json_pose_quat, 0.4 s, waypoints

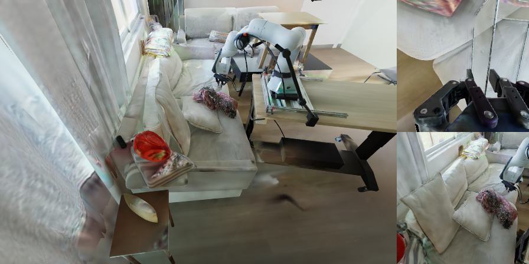R 440 -456 91, 11 -12 -99, 92 -35 15, 33. Camera 385 1268 1098, 12 -70 -71, -99 -17 0
{"arm": {"position": [0.440, -0.456, 0.091], "rotation": [0.083, 0.822, 0.564, 0.012], "gripper": 0.033}}

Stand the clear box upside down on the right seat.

{"arm": {"position": [0.441, -0.457, 0.075], "rotation": [0.077, 0.825, 0.560, 0.011], "gripper": 0.000}}
